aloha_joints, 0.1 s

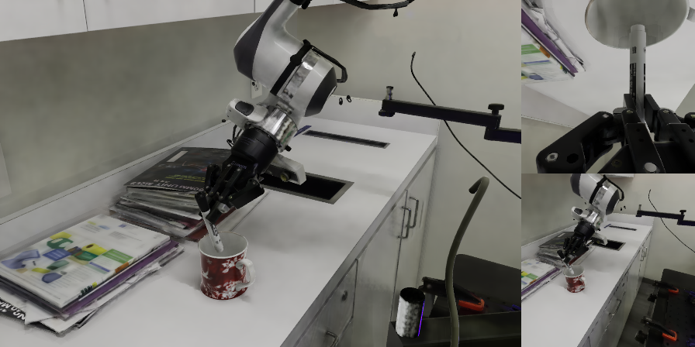R joints -24 22 14 -126 64 128 -138, 560 60 167, 19 75 -63, -97 25 1, 15. Camera 119 638 544, 47 -80 -38, -86 -51 0
[-0.417, 0.384, 0.239, -2.194, 1.121, 2.229, -2.404, 0.17]

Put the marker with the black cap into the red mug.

[-0.425, 0.498, 0.224, -2.154, 1.134, 2.273, -2.486, 0.00]
